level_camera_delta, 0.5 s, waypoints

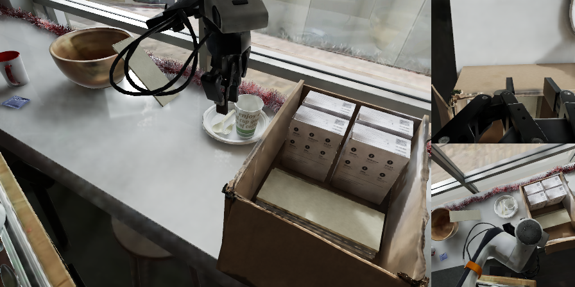R 30 318 465, 5 100 3, 49 -5 87, 40. Camera 603, 2 68 74, 100 -2 0

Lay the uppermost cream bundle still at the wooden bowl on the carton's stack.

R451488526499503502501
